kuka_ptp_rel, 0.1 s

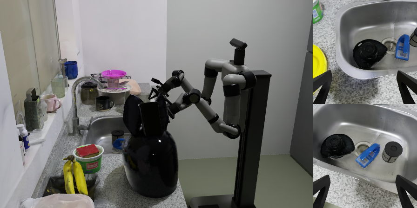R joints -1 10 -5 -146 35 89 19, 530 -101 177, 76 25 -60, 31 -95 -1, 89. L joints 4 15 6 -149 30 84 10, 532 179 167, 81 -14 -57, -18 -98 0, 89. Torso joints 652. Base. Camera 716 1727 821, -11 -93 -34, -99 11 0

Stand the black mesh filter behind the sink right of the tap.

L: GRIP(89.0)
SET_base({forward 5.0, left -0.9, turn_left -0.01})
